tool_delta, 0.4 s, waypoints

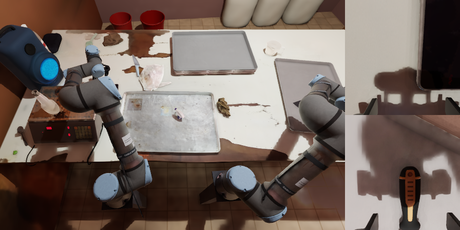R 954 1011 580, 0 100 0, -94 0 -33, 88. L -566 1043 864, -26 97 -3, 12 0 -99, 88. Camera 1069, 0 87 49, 100 0 0

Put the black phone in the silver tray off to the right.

R500500500 L613538433500500500501
